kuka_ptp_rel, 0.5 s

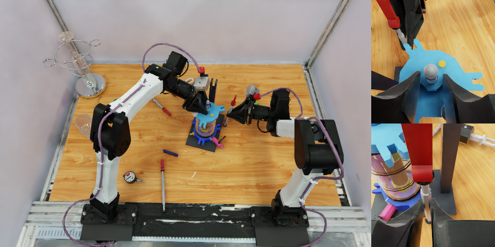R joints 0 102 45 34 -70 -21, 377 -146 117, 31 94 -14, 95 -32 -4, 10. L joints -29 121 109 -51 64 60, 347 -47 197, -26 -89 -38, -96 27 1, 26. Camera -163 7 962, 50 3 -86, 2 -100 -2

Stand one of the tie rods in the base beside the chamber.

R: PTP_REL {A1 0.96, A2 1.88, A3 -1.91, A4 6.50, A5 -0.58, A6 3.79}
R: GRIP(0.0)
L: GRIP(0.0)
